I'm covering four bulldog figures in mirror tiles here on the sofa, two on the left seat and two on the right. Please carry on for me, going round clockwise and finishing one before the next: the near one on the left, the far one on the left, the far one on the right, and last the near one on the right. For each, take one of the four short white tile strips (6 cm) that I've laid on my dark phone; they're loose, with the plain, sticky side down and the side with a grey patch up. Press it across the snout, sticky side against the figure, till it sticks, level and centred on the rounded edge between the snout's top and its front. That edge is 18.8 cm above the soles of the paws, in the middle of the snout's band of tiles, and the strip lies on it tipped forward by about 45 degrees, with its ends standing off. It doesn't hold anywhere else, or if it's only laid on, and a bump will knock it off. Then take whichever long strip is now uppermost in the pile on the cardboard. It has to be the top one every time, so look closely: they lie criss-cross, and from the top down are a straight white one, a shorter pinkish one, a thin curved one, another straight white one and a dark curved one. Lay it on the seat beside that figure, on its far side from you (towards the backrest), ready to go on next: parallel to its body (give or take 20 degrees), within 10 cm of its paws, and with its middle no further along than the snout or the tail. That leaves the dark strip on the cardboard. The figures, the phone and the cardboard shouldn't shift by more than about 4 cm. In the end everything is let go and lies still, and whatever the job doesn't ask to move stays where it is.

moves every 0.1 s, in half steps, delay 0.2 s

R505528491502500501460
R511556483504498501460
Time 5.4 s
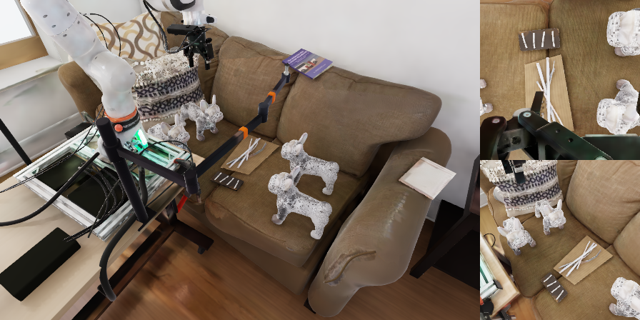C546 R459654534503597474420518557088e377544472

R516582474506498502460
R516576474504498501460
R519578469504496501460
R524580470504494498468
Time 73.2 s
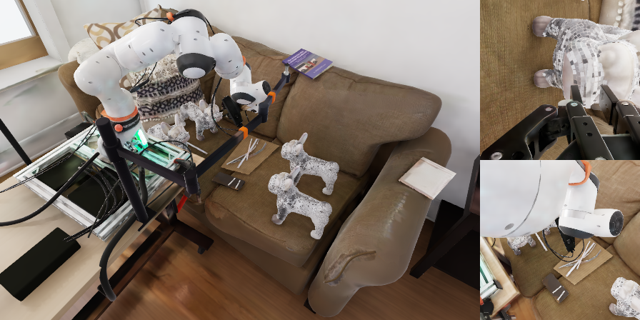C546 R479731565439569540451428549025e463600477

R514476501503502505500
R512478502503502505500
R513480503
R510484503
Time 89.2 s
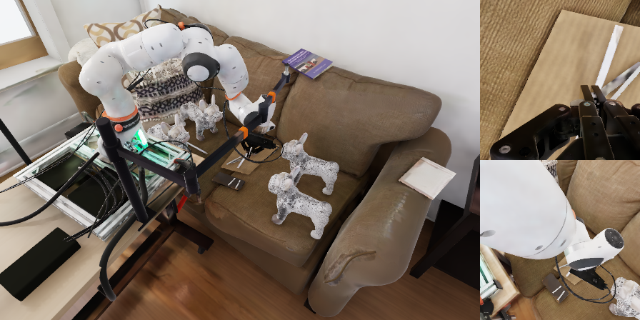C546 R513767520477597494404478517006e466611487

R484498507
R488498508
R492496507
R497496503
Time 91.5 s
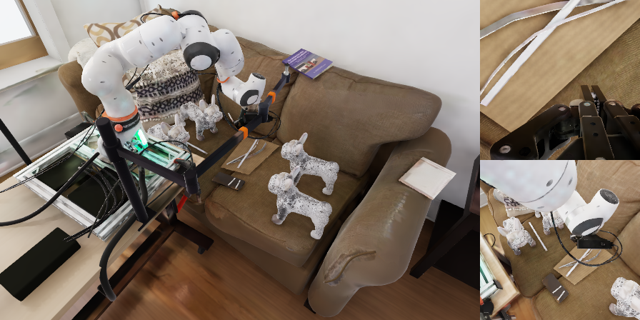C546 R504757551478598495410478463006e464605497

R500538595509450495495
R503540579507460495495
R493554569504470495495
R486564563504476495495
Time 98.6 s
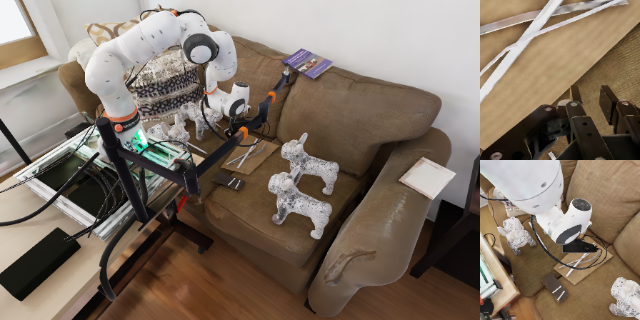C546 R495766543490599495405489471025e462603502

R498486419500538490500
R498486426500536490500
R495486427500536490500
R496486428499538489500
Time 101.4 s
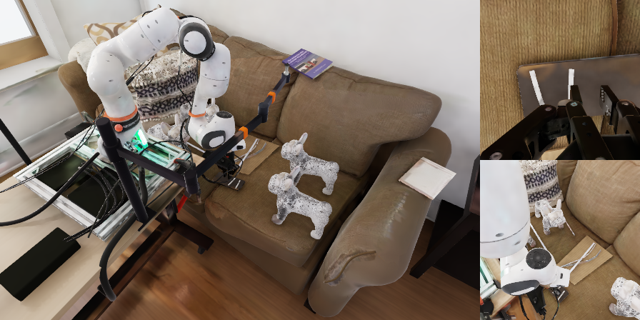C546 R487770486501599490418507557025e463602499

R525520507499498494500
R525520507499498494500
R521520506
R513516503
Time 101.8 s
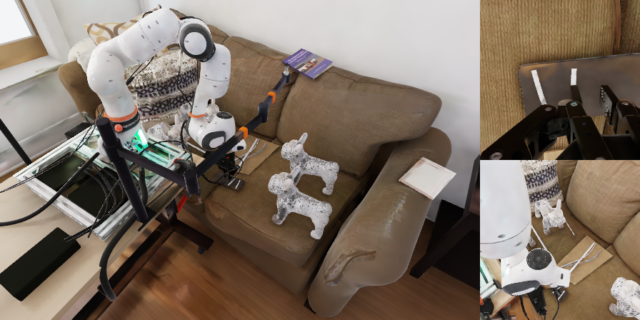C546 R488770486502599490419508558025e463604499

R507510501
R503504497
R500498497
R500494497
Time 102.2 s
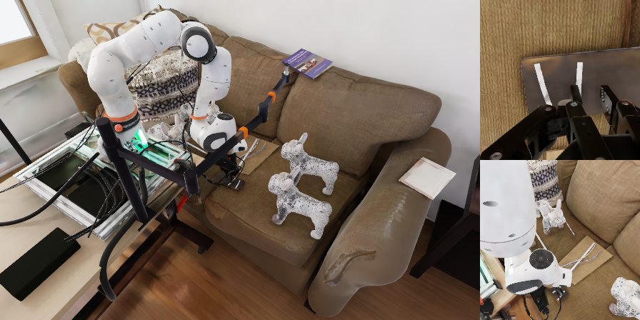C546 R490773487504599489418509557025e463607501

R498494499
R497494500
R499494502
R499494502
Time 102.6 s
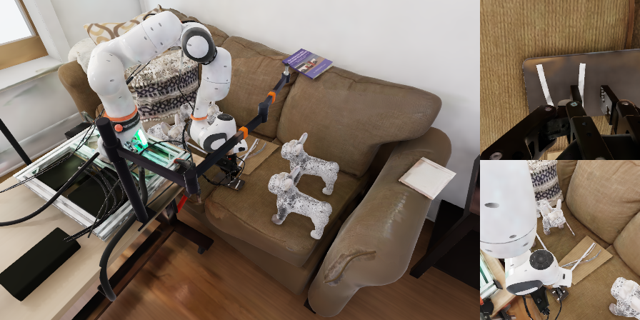C546 R491773486504599489418510557025e463607501

R499494502
R499494502
R499494502
R497494500
R497496500
R494496501
R494498501
R494498501
R496498499
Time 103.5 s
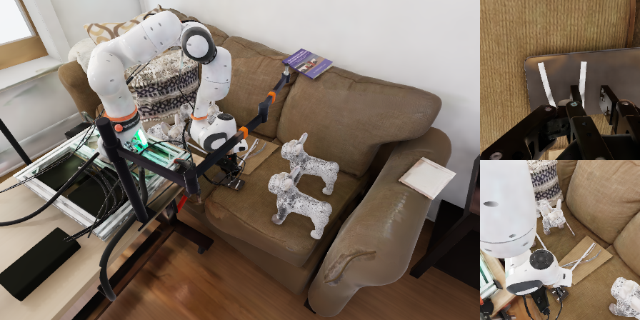C546 R491773486505599489418510556025e463607501

R497500500
hold
hold
hold
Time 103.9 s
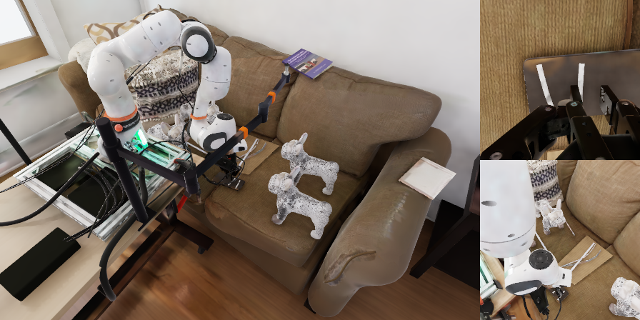C546 R490773486504599489418510557025e463606501

R503506500
R507510498503500500500
R507510498
R510516498
R515520497503498497500
R516520500
R516524500
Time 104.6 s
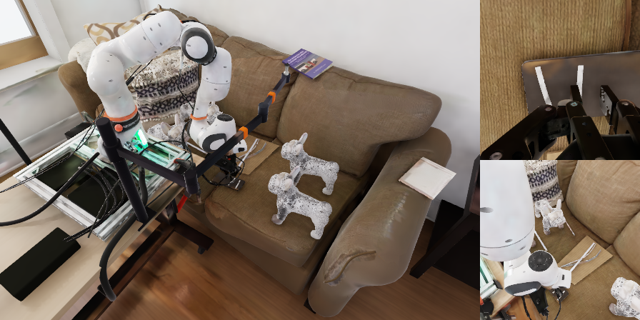C546 R490773486504599490418509557025e464606499

R517530501
R516530500
R513532500
R511534499
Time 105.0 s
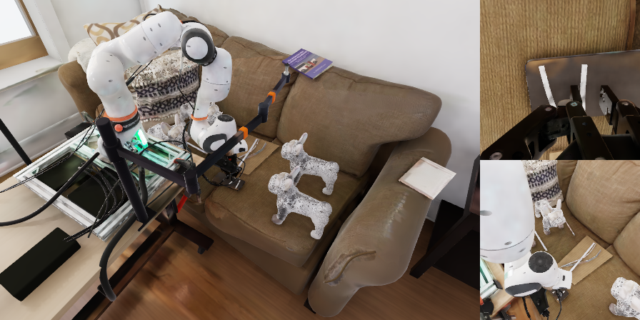C546 R491773486504599491418509557025e464607498

R510534500
R510534500
R510534500
R510534500
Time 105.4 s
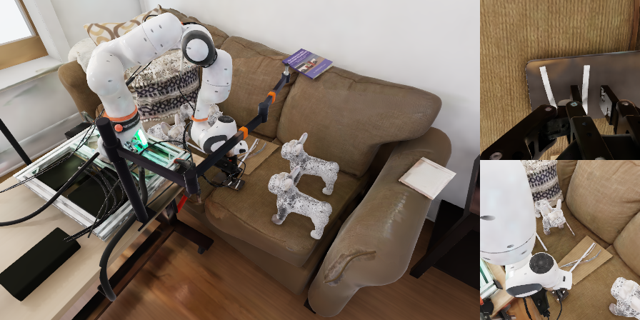C546 R491775485504599491418509557025e464608498

R511534499
R511534499
R510534500
R510534500
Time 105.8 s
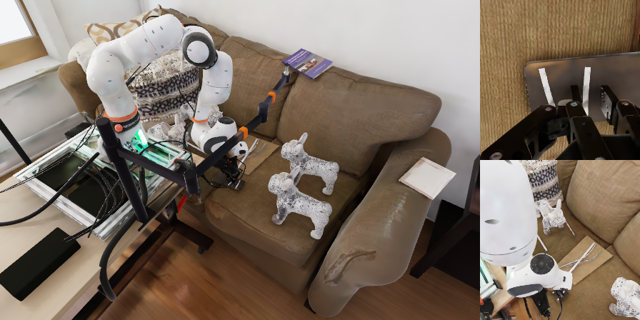C546 R491776485504599491418509557025e464610498

R510534500
R512534502
R512534502
R512536502
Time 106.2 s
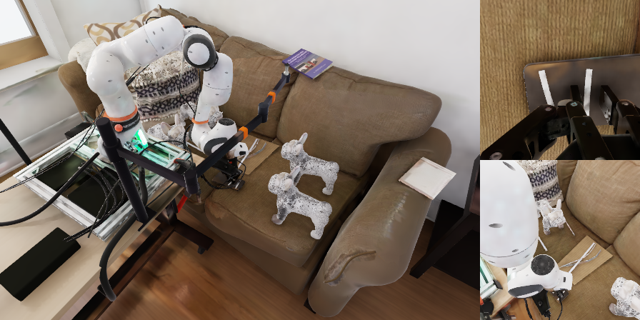C546 R491778485504599491418509557025e465611498

R512540502
R500500500500500500500
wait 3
R500502500
R500504500
R500504500500500500476
R500504500500500500476
R500504500500500500478
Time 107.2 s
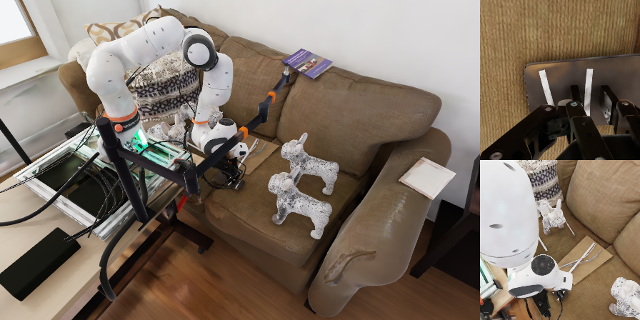C546 R492778485504599491418509557024e465611498

R500504500500500500488
hold
hold
hold
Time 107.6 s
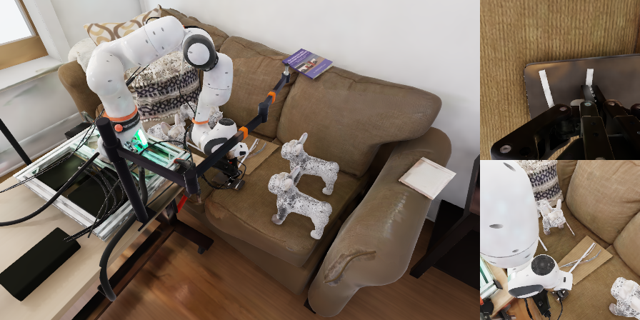C546 R491778485504599491418509557005e465611498

hold
hold
hold
hold
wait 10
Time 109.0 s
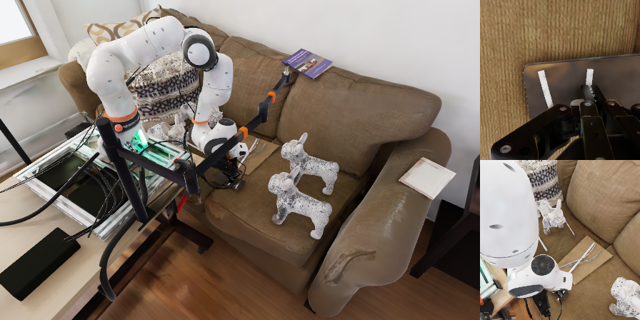C546 R491778485504600491418508557005e465610498

R503456505
R507410511498498496496
R536378526492496488496
R558354539486492479496
R581354555480490471496
R593364567478490467496
R597378568476490463496
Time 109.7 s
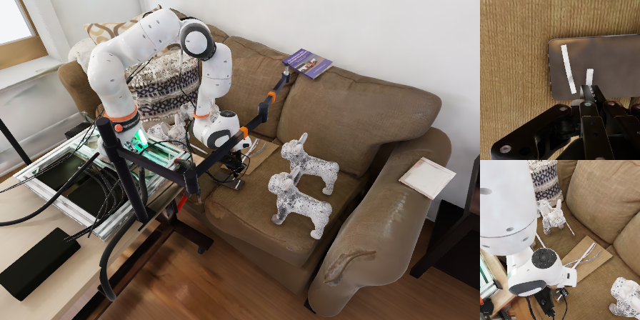C546 R499767488511599488417516553005e461603504

R601388563477490461496
R604394555477490458496
R610398552478490457496
R616402550478488457496
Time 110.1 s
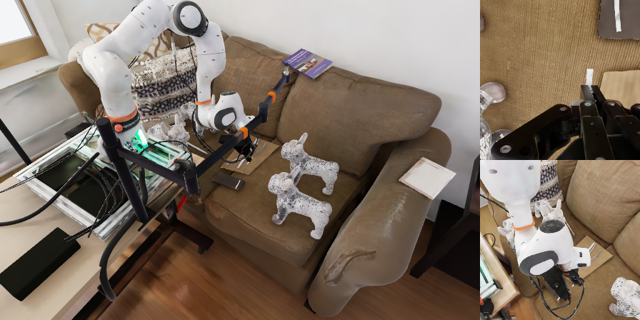C546 R516750498529593478418536544005e450598526

R622408552478488457496
R627412553478486457496
R630412553477488456496
R592438535482492468496
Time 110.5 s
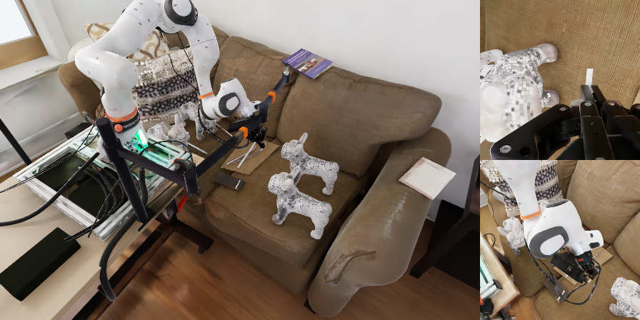C546 R532736507548583471425556534005e437601542

R556464519489496478496
R526484503494500488496
R513488493498502493496
R511484493499504494496
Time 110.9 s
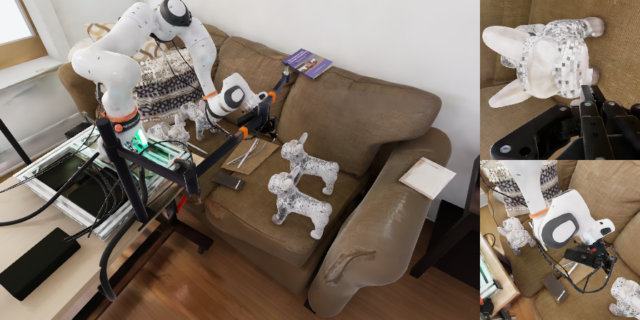C546 R545729513561572468432569525005e430609551

R508482499
R506484502
R500490503
R497496500
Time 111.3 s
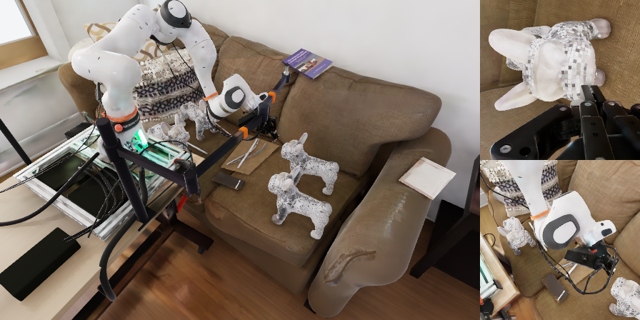C546 R546728512562571467434570525005e429611551

R494498498
R494500495
R494500495
R495500496
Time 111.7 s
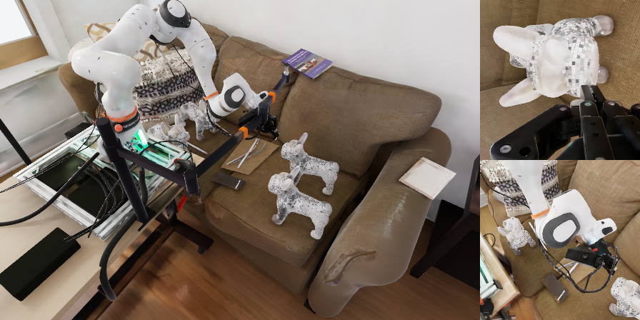C546 R547727513563570467434571526005e429611552

R495500496
R496500499
hold
hold
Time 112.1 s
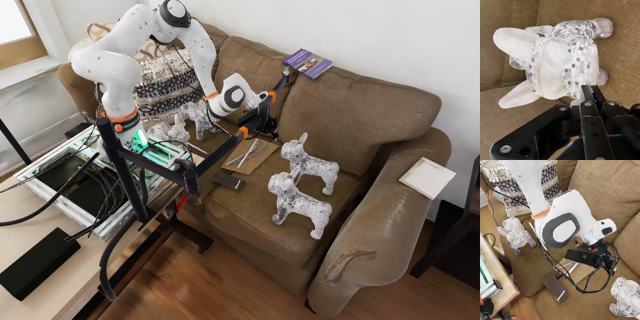C546 R546727512563570466434571525005e429611552

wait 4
R509508492503498500496
R516514487
R522520482504498498496
R527526483505496497496
R526526490505494497496
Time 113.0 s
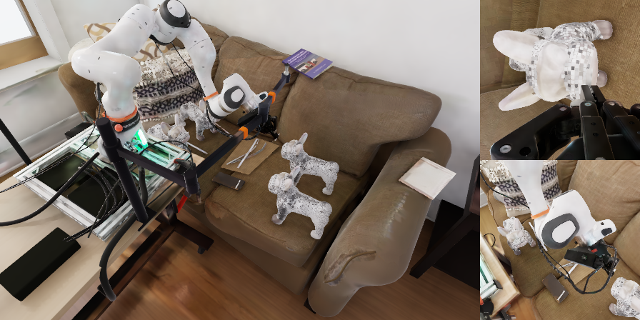C546 R546727511562570466434571525005e429611552

R527530498505494497496
R529532503504494498496
R529532505504494498496
R525528507504496498496
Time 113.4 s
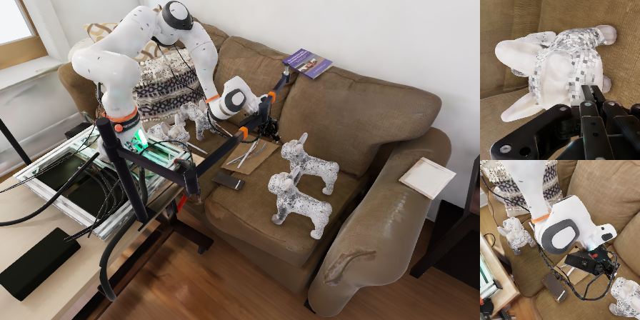C546 R548728508563570466435571526005e431613550

R523526506504496498496
R523526506504496498496
R521524506504496498496
R518524507504496498496
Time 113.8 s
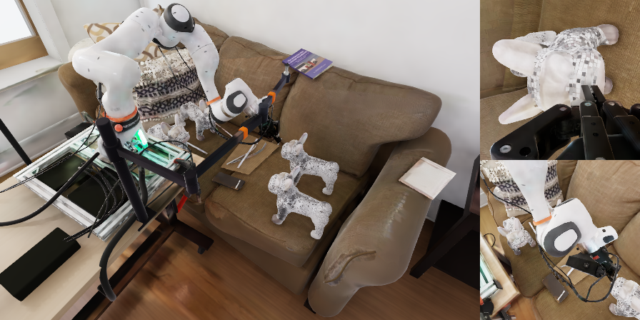C546 R549730508563570466435572525005e432615550

R517522508506496499496
R515520507506498499496
R515518507506498499496
R515516507506498499496
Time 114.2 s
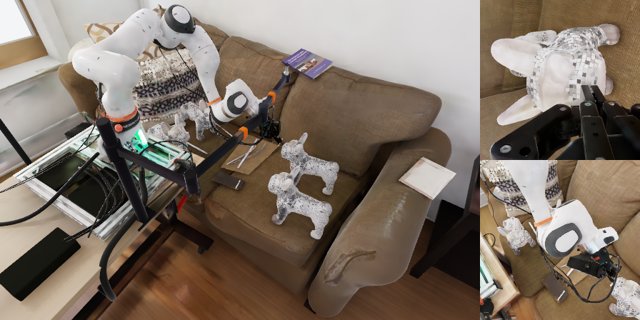C546 R550731508564569466435572524005e433616550

R512514507
R509512505
R505506504
R502502501
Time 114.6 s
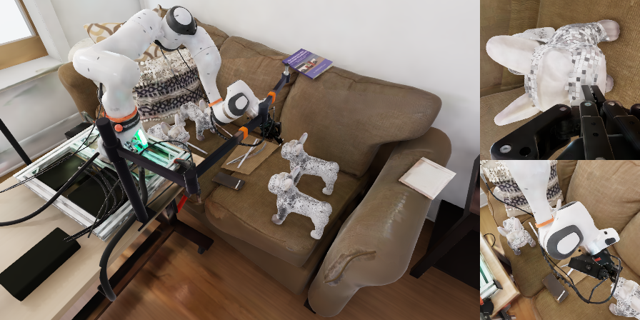C546 R552732508564570468435571526005e435617549

hold
hold
hold
hold
